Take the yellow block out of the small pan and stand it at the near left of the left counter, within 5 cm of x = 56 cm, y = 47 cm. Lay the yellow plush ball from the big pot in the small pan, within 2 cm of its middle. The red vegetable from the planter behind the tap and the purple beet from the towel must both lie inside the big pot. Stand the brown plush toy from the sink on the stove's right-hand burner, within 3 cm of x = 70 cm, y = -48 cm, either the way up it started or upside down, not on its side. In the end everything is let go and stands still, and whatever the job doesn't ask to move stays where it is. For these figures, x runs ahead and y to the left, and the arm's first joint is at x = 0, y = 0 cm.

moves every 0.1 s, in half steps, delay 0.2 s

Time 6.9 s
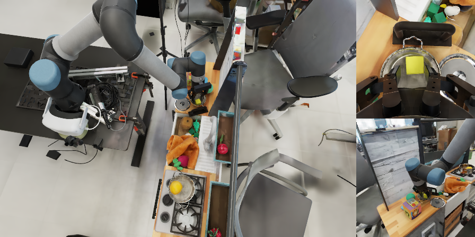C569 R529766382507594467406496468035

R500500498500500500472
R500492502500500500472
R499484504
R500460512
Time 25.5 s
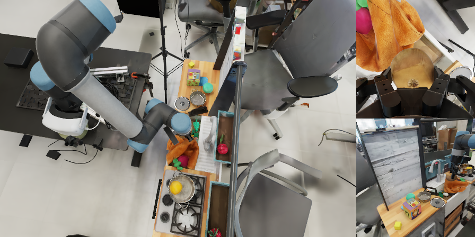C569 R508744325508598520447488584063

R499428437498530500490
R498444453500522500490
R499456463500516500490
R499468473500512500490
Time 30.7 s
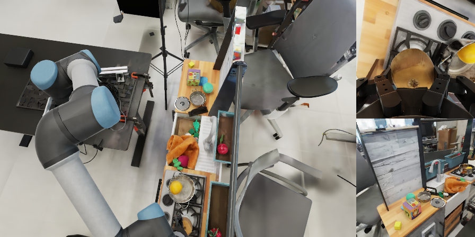C569 R505737215515598515480488597063

R513530484
R515532484
R515534484
R515534486
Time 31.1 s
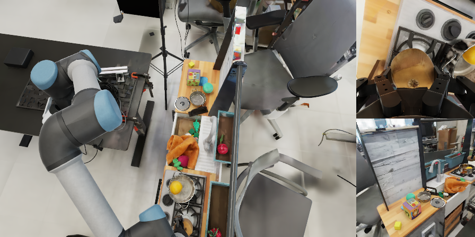C569 R506741213515598515481488597063

R514534488
R514534490
R512536492
R511536496
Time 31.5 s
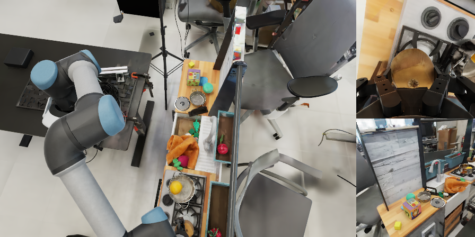C569 R507744212515598515481488597063

R509538498
R508538499
R508538501
R506536501
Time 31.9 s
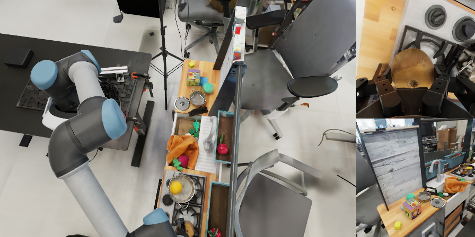C569 R508749211515598515481488597063

R506530503
R506526503
R506518503
R506514503
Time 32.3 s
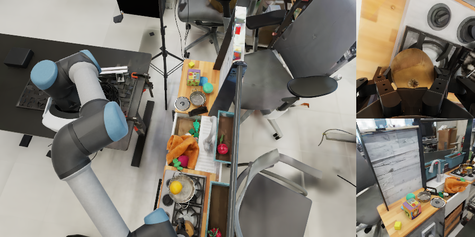C569 R508754211515598515481488597063

R506508503498500500522
R506506503498500500522
R506504503498500500522
R506502503500500500522
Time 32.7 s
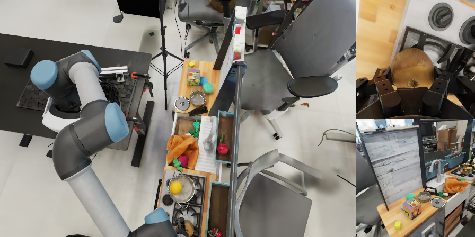C569 R508755211516598515481488597063

R504492503500500500518
R502482500
R499458496
R496434491
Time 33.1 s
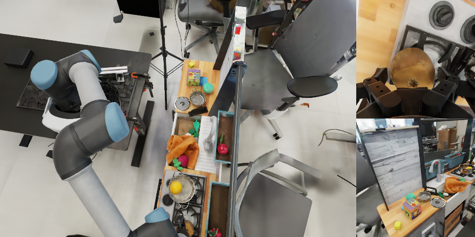C569 R508755211516598515481489597085

R492412488
R490400486
R486408487498500502474
R481418492497502504474
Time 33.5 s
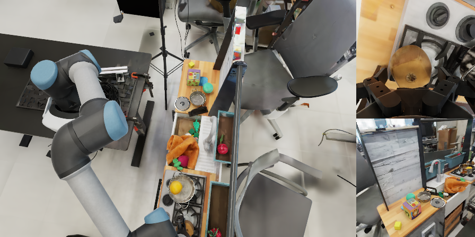C569 R508749211515598515481488597085

R481436494497502506474
R480450498499504506490
R484462499499504504488
R488472500
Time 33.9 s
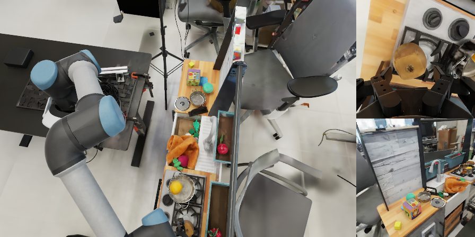C569 R506741211514598514481488598059

R490478498
R492482497
R495484495
R495486495
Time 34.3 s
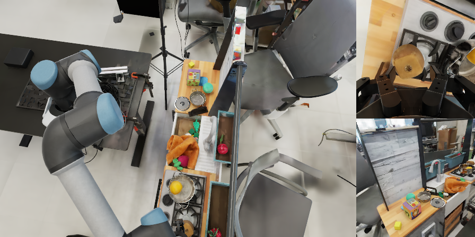C569 R505740211513598514483488598059

R495488495
R497490495
R496494497
hold
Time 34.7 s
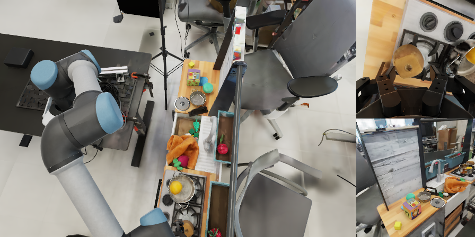C569 R505738211513598514483488598059

hold
hold
hold
hold
